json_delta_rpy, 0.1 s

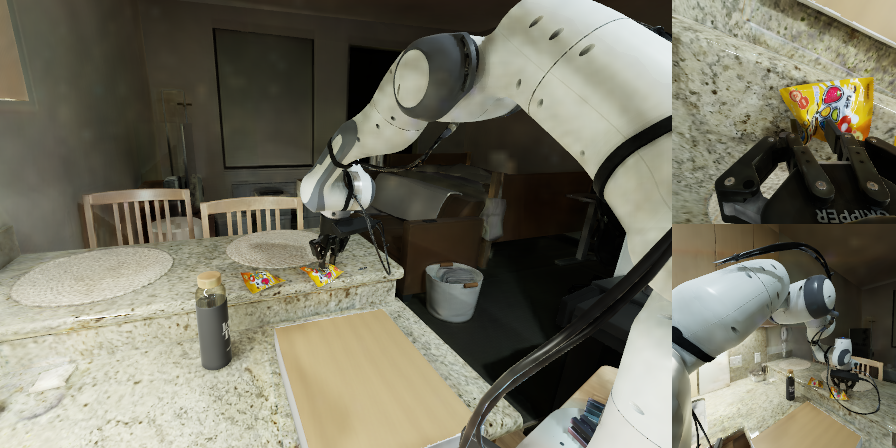R 754 -104 34, 18 1 -98, -9 100 0, 36. Camera -4 403 443, 78 -55 -30, -57 -82 2

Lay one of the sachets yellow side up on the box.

{"arm": {"position": {"x": -0.3, "y": -0.2, "z": -0.6}}}
